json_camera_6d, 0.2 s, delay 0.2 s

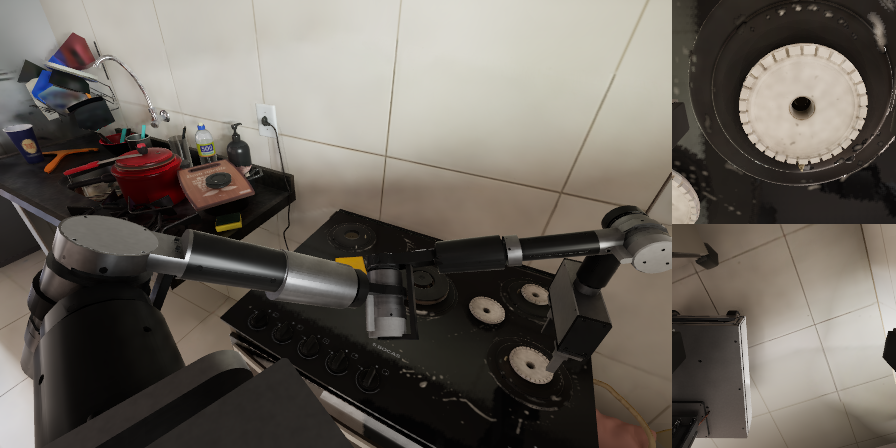R 566 516 169, 2 81 59, 63 45 -63, 82. L 418 241 626, 0 83 56, -40 51 -76, 82. Base. Head 51 34. Camera 623, 1 -83 -56
{"right": {"position": [0.566, 0.516, 0.169], "rotation": [0.775, -0.383, 0.503, 0.632, 0.446, -0.634], "gripper": 0.082}, "left": {"position": [0.418, 0.241, 0.626], "rotation": [0.917, 0.224, -0.330, -0.399, 0.514, -0.760], "gripper": 0.082}, "base": [0.000, 0.000, 0.000], "head": [0.890, 0.594]}

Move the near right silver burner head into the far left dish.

{"right": {"position": [0.566, 0.516, 0.169], "rotation": [0.775, -0.383, 0.503, 0.632, 0.445, -0.634], "gripper": 0.082}, "left": {"position": [0.420, 0.261, 0.632], "rotation": [0.919, 0.224, -0.326, -0.395, 0.516, -0.760], "gripper": 0.082}, "base": [0.000, 0.000, -0.001], "head": [0.888, 0.592]}
